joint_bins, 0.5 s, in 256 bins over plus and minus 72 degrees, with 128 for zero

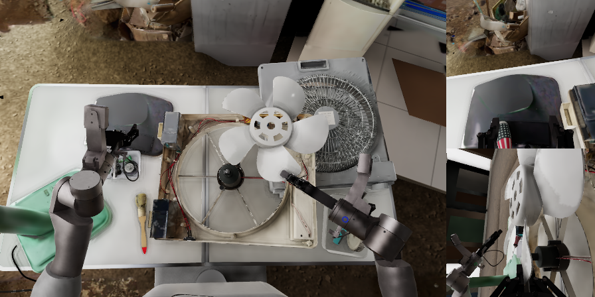R joints -40 32 27 -130 113 51 -9, 323 -181 227, 60 74 -30, 0 -37 -93, 6. L joints 6 26 5 -125 -38 59 21, 474 254 169, 81 -7 -58, -11 -99 -4, 70. Camera 158 3 979, 30 -4 -95, -1 -100 4

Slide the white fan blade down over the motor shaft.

116 138 125 119 126 129 135 0 128 128 128 128 128 128 128 255
